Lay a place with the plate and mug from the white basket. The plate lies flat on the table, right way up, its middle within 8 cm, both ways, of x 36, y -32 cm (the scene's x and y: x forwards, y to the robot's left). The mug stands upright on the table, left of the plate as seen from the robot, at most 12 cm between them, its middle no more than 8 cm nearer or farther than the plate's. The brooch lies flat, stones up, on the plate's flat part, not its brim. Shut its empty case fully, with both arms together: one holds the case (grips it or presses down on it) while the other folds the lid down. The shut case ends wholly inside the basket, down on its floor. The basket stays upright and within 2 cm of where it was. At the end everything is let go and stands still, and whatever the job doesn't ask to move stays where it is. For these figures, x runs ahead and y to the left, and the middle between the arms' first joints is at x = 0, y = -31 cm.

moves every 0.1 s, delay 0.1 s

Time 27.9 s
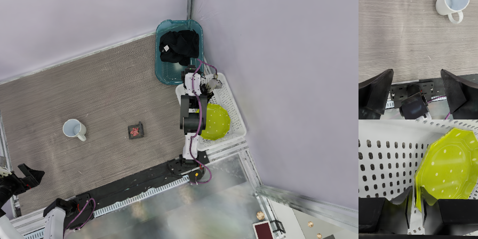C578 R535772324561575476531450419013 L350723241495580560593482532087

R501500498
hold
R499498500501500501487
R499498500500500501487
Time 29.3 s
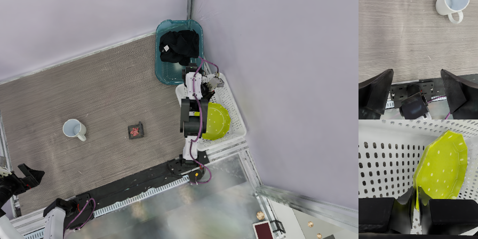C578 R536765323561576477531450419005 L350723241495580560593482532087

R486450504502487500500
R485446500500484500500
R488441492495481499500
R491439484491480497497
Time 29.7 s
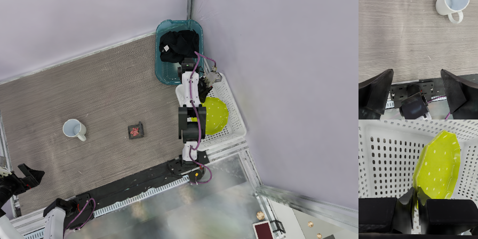C578 R531754328561579490538460417003 L350723241495580560593482532087

R493439480489479496497
R494442479488480496497
R496446479489480495497
R500459482489485495497
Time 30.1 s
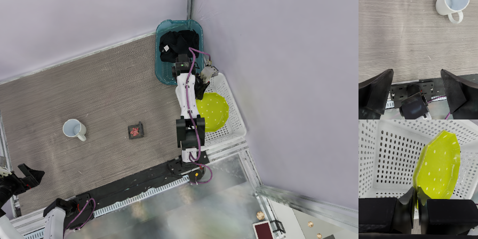C578 R527740327561579500550461423003 L350723241495580560593482532087

R503472483489489495497
R505481485490492494497
R505486488491493494497
R505487489492494495497
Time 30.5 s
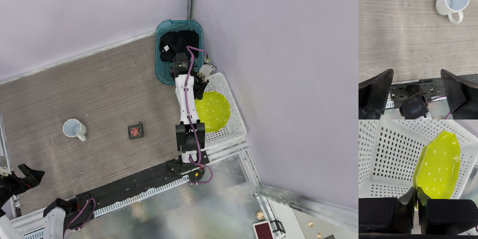C578 R526735325561579502555459427003 L350723241495580560593482532087

R505486490492494495497
R505487491493495495497
R506489493495496495497
R506493494496498495497
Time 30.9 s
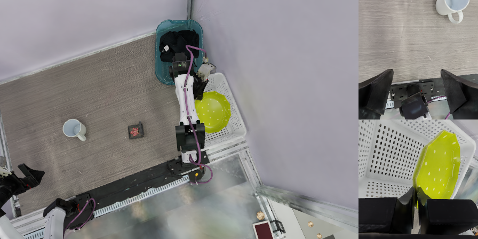C578 R526733324561579501558456431003 L350723241495580560593482532087

R506496495497499496497
R505497498499500496497
R503499500
R502500502
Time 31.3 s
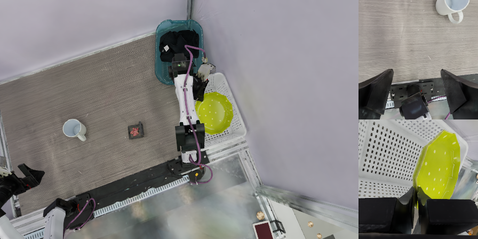C578 R527731322564577499558452434003 L350723241495580560593482532087

hold
R499501502
R499501502
R499501501
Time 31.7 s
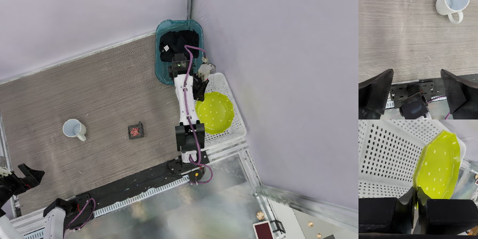C578 R528731323565576499557451434003 L350723241495580560593482532087

R499501501
R499501501
R499501501
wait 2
R490502498500495500497
R480502494499490499497
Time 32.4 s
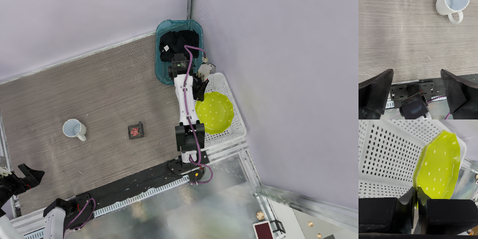C578 R528731323565576499557451434003 L350723241495580560593482532087

R468503490499483497497
R462504484498479496497
R461504481497478495497
R463504482497478495497
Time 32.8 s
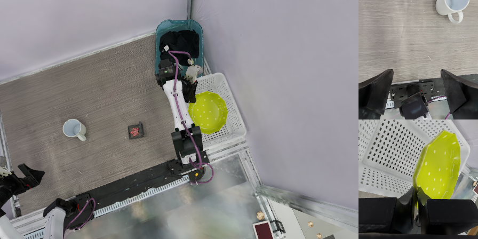C578 R516731320565575511567450445003 L350723241495580560593482532087

R464504483497479494497
R465505483497479494497
R465505483497479494497
R466505482497478493497
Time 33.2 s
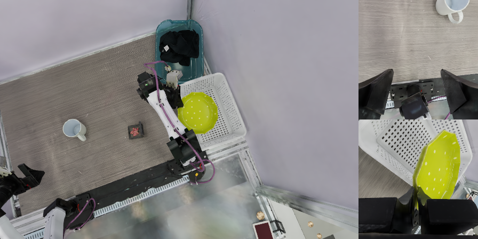C578 R502732316563573526577447464003 L350723241495580560593482532087

R467505482497478493497
R467506482497478492497
R467506484497477492497
R467507485498476492497
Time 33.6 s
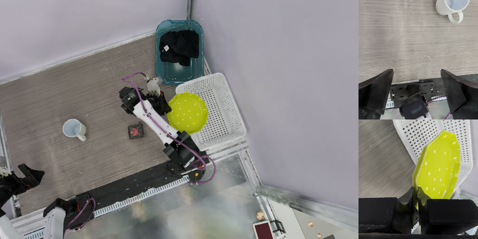C578 R488732311557571541581444484003 L350723241495580560593482532087

R467509487498475492497
R467511489498474491497
R467512492498473491497
R467513494499473491497
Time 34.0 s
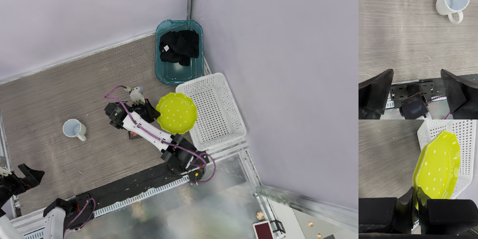C578 R475733306546570555582443505003 L350723241495580560593482532087

R466515496499472491497
R465516498500472491497
R464516499501471491497
R463516500502471492497
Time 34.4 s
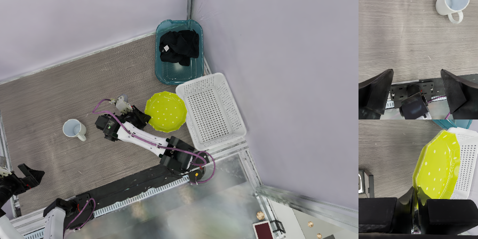C578 R464735303531569566576441526003 L350723241495580560593482532087

R463516501502470492497
R461515502503470493497
R459514502504470494497
R457512502504470496497
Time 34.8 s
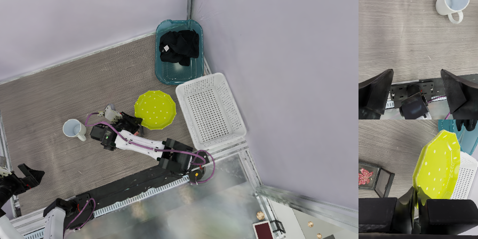C578 R453739301515568572563437546003 L350723241495580560593482532087

R456511502504470497497
R454510502504470498497
R452510500503469499497
R449511498502468501497
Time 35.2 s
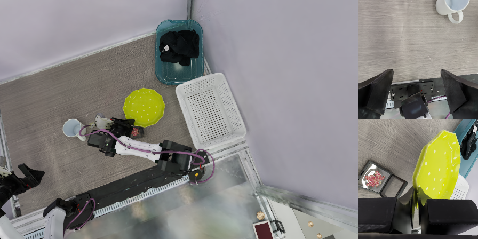C578 R443742300499566575544433559003 L350723241495580560593482532087

R446513497501467502497
R444514496501467503497
R441515496501466505497
R438517496501466506497
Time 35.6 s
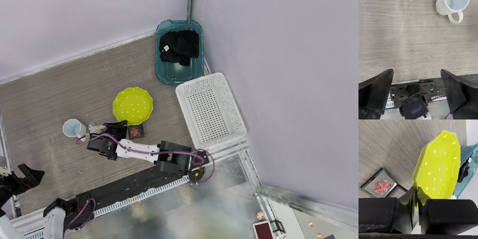C578 R434746299482566573524431568003 L350723241495580560593482532087

R436523497500466506497
R435527499500466507497
R436532501500468508497
R440531503501471510497
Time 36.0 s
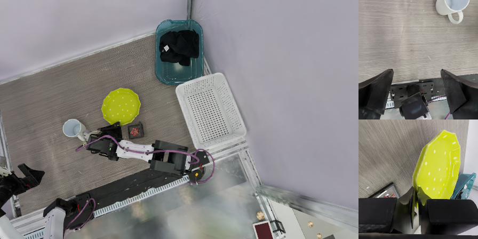C578 R423754298466568565501431573003 L350723241495580560593482532087

R448519503501477512497
R453513506502481514497
R456507506502484515497
R458505507502486516497
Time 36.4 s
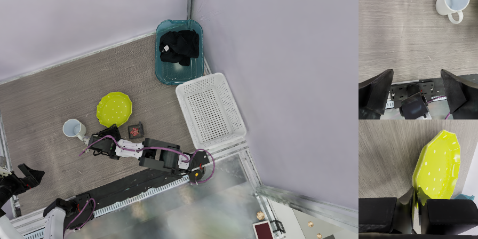C578 R416764298457571557486433573003 L350723241495580560593482532087

R463507505501488515497
R467506504501490515497
R469503504501491515497
R470499504501492515497
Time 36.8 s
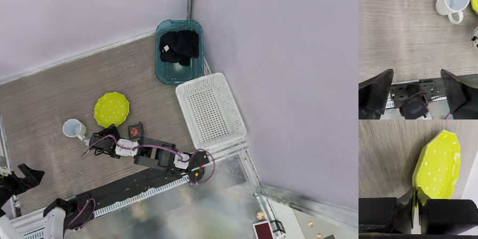C578 R413769298453570554482432571003 L350723241495580560593482532087

R474501503500493514497
R476503502500493513497
R477505501500493512497
R478507501500493512497
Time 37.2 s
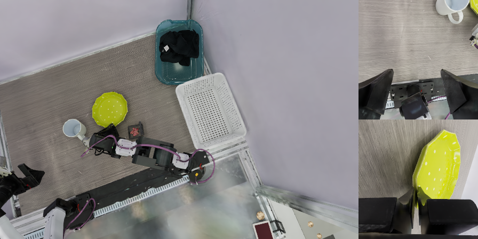C578 R411770299451567555483430570003 L350723241495580560593482532087

R480508500499494511497
R482507499499494510497
R483506499498494509497
R485505499498494508497
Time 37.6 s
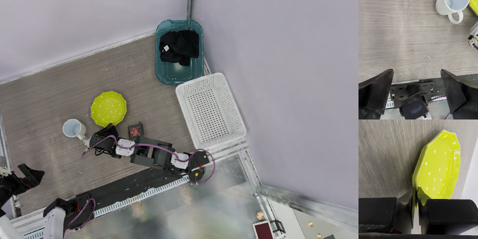C578 R409771300449565556484429569003 L350723241495580560593482532087

R486505499498494508497
R485505498498494508497
R485505498498494508497
R485504498497494508497
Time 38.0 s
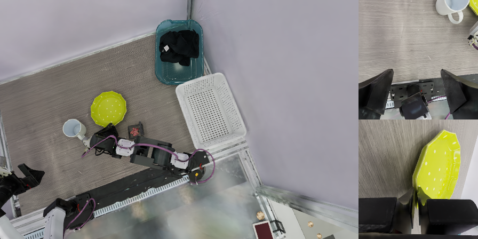C578 R409771300448564556485428568003 L350723241495580560593482532087

R486504497497494507497
R488502495496495506497
R489502494497495505497
R492501494497496503497
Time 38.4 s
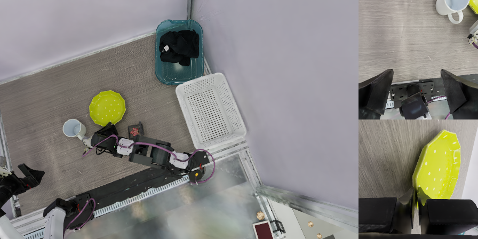C578 R407772301445562555487428568003 L350723241495580560593482532087

R494501494498497502497
R497501496
R498501496
R499501496
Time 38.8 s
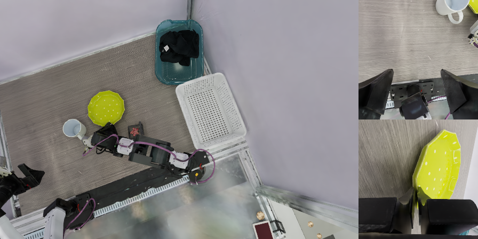C578 R406772301442561554487428568003 L350723241495580560593482532087

R499500497
R499501497
R499501497
R499501497
R499501497
R499501497
R499501497
R499501497
R499500498
R500500498
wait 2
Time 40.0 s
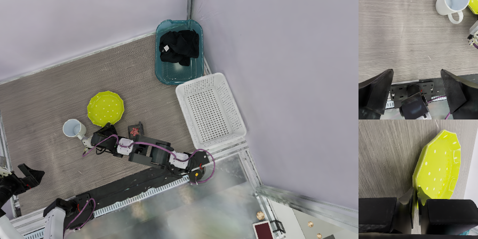C578 R406772300442561553487428568003 L350723241495580560593482532087

R501501500499500500515
R501501500499500500515
R501500501500500500513
R503497506502503500500
R504497507502504500500
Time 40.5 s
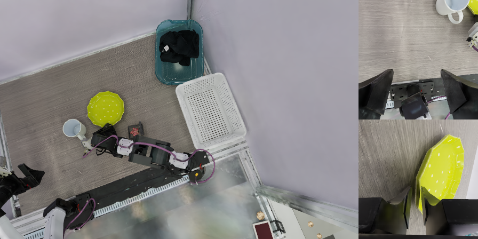C578 R405773298440563550484430570016 L350723241495580560593482532087

R504497507502503500500
R503498506501503500500
R510491500501503500500 L508502505500504500472
R517484493501503500500 L516505509500508501472
R526474489500504500540 L526508515500513502480
R532465486498505500540 L530512517500515502500
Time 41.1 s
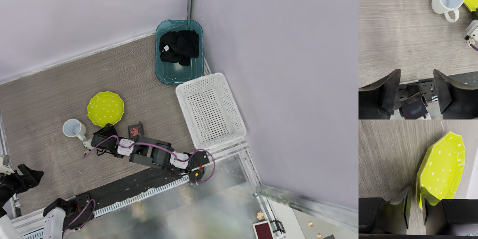C578 R407772298442564550483430570022 L353724243499580560595482525060

R531458496493510500540 L531512519501515503500
R534462506488515498531 L530512521501514504500
R536467516484518496527 L530512523501513504500
R534466522482520496514 L530511525502513505500
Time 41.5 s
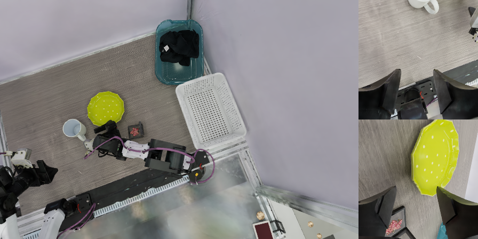C578 R415762295445567550487435575079 L366728247512580559599484502060

R535467523480520497500 L529512526502513504500
R536469520479519497500 L529513527501513504500
R538475518479517496500 L529513527502514504500
R540479518479517496500 L531512528502515504500
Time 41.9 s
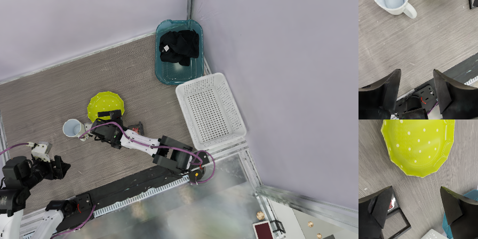C578 R424753304458577548502448586086 L377731254521581555598487483060

R541483518481515497500 L532512527503515504500
R541487518482514498500 L533510527504516504500
R541492518483512498500 L534510528504517504500
R538492519484512498500 L534509528504518504500
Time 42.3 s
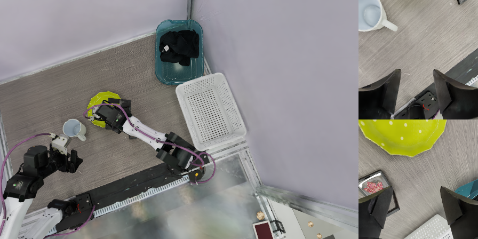C578 R437749312470587540515463592086 L388736260528583549593489465060

R536493521484511499500 L535508529505519504500
R534495521485511499500 L536504531506520504500
R535499521484510498500 L538499532508521503500
R536499520484509497500 L539499532507522502500
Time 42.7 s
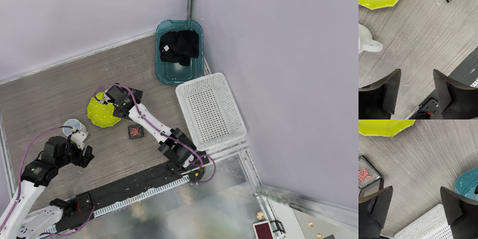C578 R449747321477592532529475592086 L399743266533585541585492448060

R535498521484509498500 L540501530507522501500
R535497521484508498500 L541503529506522501500
R536497520484508498500 L542505527505521500500
R536497519484508498500 L542505527505521500500
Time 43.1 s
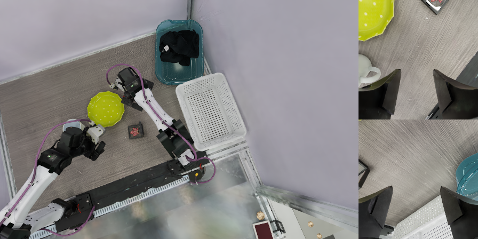C578 R460747330483596522541487590086 L410747273538586535573495432060

R533497515485507498500 L541507526504520500500
R529498511486506498500 L540508525504519500500
R519498503489502499500 L530503518504514499500
R510497497492500500500 L527503515504513499500
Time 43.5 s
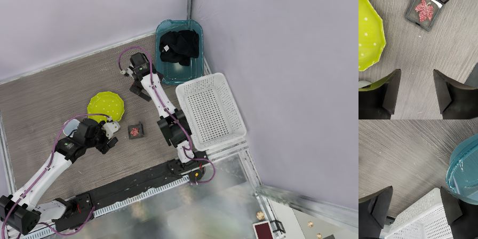C578 R470747338487598513551496586086 L421752280541587528560497420060

R503497493495498501500 L523502513504511498500
R499496494497497501500 L525502515504511498500
R498496497498497502500 L522503513503509498500
R499496498498498502500 L519501511502508498500
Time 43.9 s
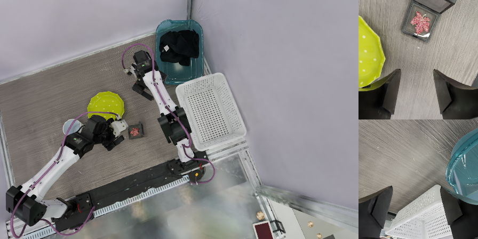C578 R472747337488599508552499585086 L426755283543587525553498415060

R499497499 L517499509502507498500
R499498499 L516497509502507498500
R500500499 L516498507502506498500
L515499506502506498500
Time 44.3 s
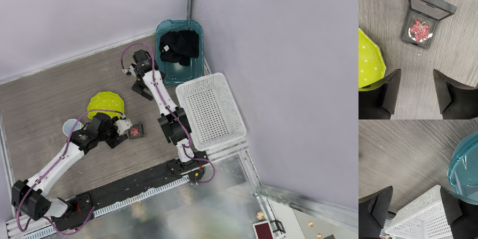C578 R471746337486599507550501586086 L429757285544587523549498413060

L514499505502506498500
L514499506502506498500
L512497506502505498500
L510495505502504498500
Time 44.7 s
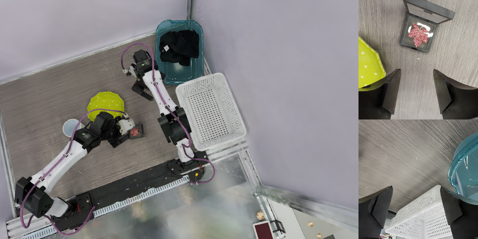C578 R471746336486599506550502587086 L431758286544587522546498411060

L508494503502503498500
L508494503502503498500
L508494503501503498500
L508494503501503498500
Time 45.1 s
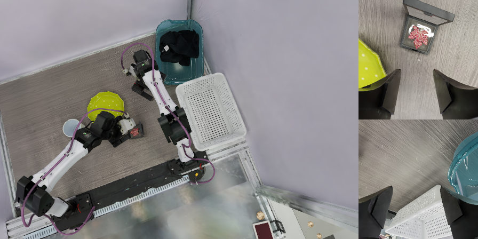C578 R471746336486599506550502587086 L432759287545587522546499411060

L506495502
L503498499
L501501498
L500501498
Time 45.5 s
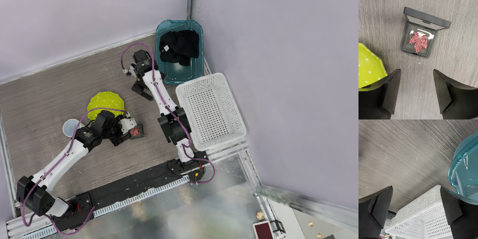C578 R471746336486599506550502587086 L434757288547586522544499410060

L499501498
hold
hold
hold
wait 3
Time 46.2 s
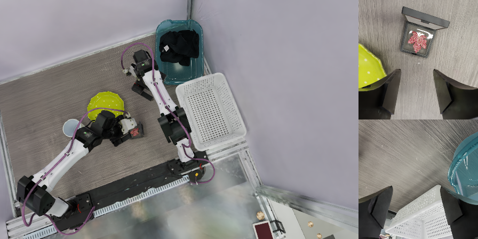C578 R471746336486599506550502587086 L434757287547586521543499410060

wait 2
L507508504
L515517507501501500500
L515516507
L517519509
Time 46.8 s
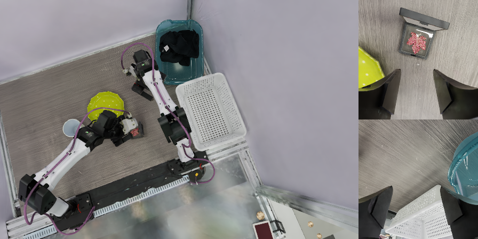C578 R471746336486599506550502587086 L435760287546586519542498409060

L516514512503500499500
L516511515504500498500
L515512514503499498500
L512511511503499498500
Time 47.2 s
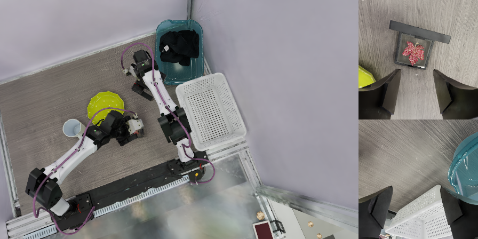C578 R471746336486599506550502587086 L439766288546587517540497408059

L510508510503499498500
L508504509503498498500
L507504508503498498500
L507505508503498498500
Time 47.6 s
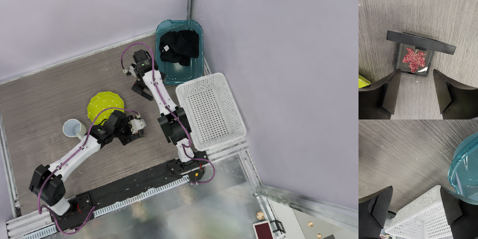C578 R471746337486599506550502587086 L441769289547587517539497408059

L507507508502498499500
L507510507502498499500
L505508506
L504503507502497499500
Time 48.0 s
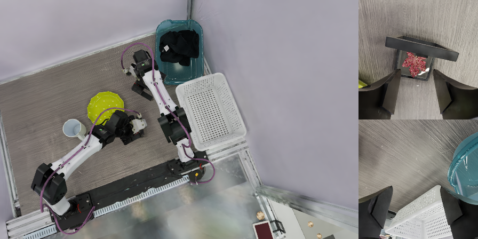C578 R471746337486599506550501587086 L442771290547587517539498408059

L503500506502497499500
L503500506502497499500
L503500505502497499500
L502500506502497499500
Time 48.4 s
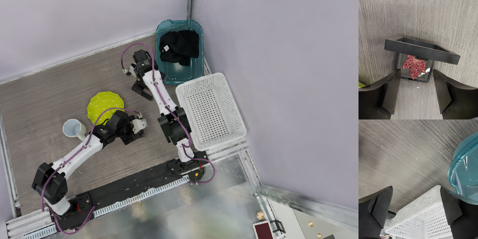C578 R471746337486599506550501587086 L443771290547586518539498408059

L502500505502498499500
L500501504
L499502502
L498503501
